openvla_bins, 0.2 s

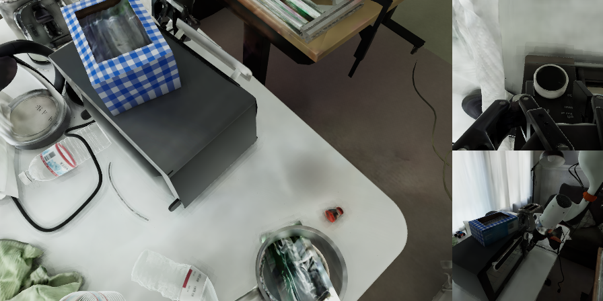R -145 -268 717, -35 63 69, 72 65 -23, 48. Camera 610, -2 -45 -89

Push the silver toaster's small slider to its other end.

129 116 114 154 106 137 139
